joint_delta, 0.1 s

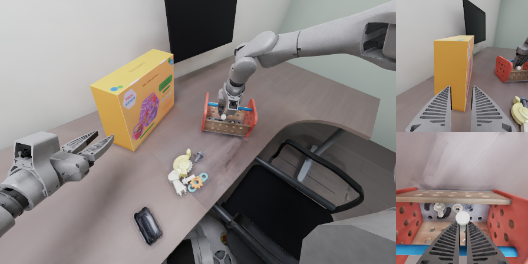R joints 59 -47 -132 -91 -23 22 48, 616 -276 100, 31 -8 -95, 27 96 0, 13. L joints 115 35 -31 -155 -42 22 -2, 417 211 216, 87 -34 -35, -37 -93 0, 46. Base. Head -12 48. Camera 48 11 625, 65 -19 -74, -19 -98 9

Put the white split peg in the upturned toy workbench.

R474504495500480460487494 L500500500500500500500502 B500500500 E500499
